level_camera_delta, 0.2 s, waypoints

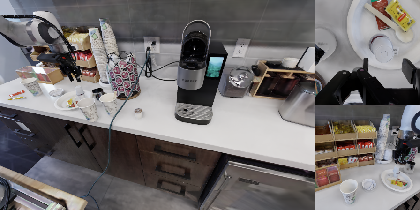R -522 352 727, 2 100 -1, -95 2 33, 55. Camera 495, -2 61 79, 100 3 0

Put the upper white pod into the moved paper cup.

R505500499500498503501
